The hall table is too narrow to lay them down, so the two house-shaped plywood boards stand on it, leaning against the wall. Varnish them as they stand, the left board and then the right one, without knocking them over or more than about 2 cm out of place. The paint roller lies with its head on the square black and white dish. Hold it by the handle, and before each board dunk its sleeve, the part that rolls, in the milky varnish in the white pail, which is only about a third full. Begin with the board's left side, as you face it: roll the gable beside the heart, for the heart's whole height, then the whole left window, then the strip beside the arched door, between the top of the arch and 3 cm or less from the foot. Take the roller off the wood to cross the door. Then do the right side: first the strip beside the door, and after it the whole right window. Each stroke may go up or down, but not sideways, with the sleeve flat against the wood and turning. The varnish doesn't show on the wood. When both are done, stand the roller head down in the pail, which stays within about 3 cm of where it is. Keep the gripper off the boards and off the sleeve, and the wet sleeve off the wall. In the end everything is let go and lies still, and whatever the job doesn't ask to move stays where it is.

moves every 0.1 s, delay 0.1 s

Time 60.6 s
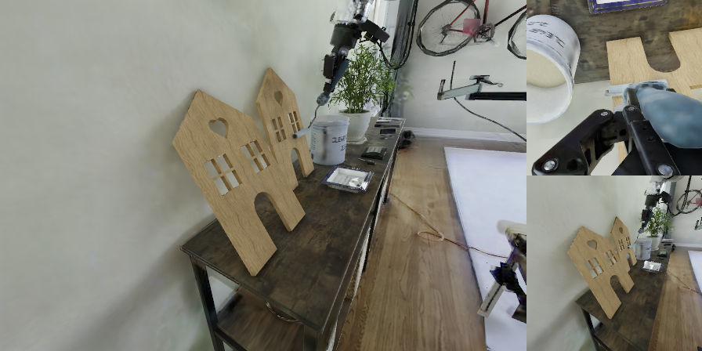C525 R553514438478597510437494423030e626435327

R493467503504501508490
R493467503504501508490
R493468503504501508490
R492467503504501508490
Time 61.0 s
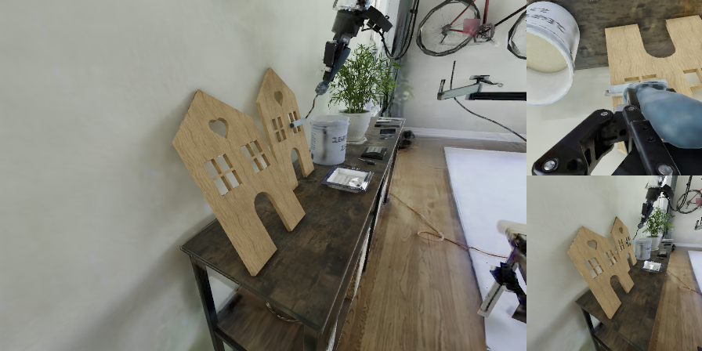C525 R552506439473596513438493422030e627433325

R492466503504502508490
R493467503504502507490
R493469503504501507490
R493475503503501506490
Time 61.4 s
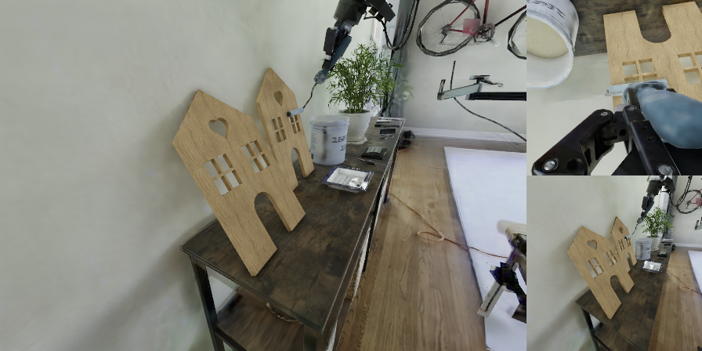C525 R551498439469594516438493422030e627432322

R494480502502501506490
R495487502501501505490
R496492501501501504490
R497494501501501503490
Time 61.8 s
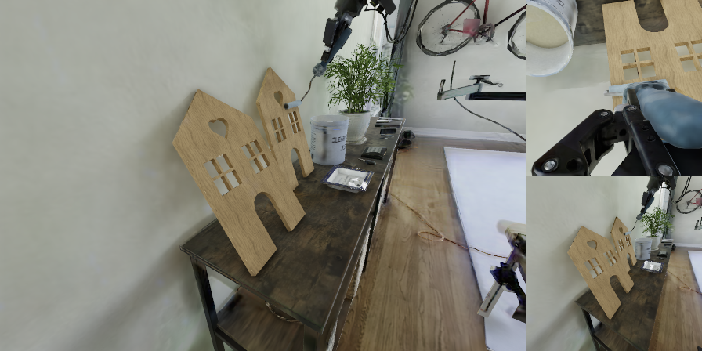C525 R550493440467593517438492422030e628432321

R497496500501501503490
R500500500500500500490
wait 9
R505497497
R511494493
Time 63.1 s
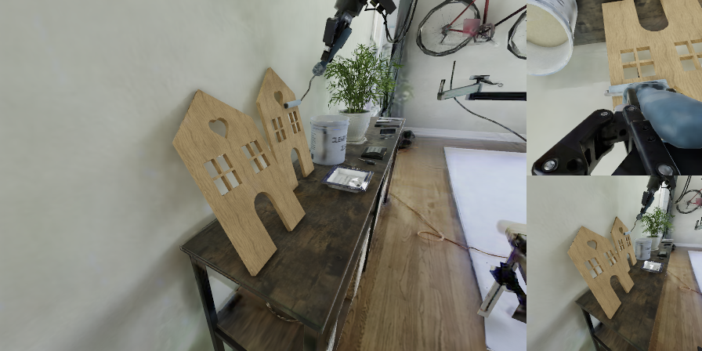C525 R550493440466593517438492422030e628432321

R529487488500502500490
R548481483500505500490
R561491498498516498490
R568504514496525496490
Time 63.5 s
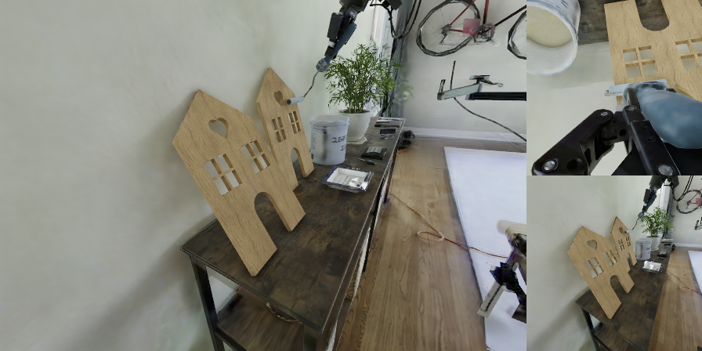C525 R555490440466592519436492423030e629431320

R561519532495533495490
R554531544494536494490
R541533547496534495490
R531529550498530496490
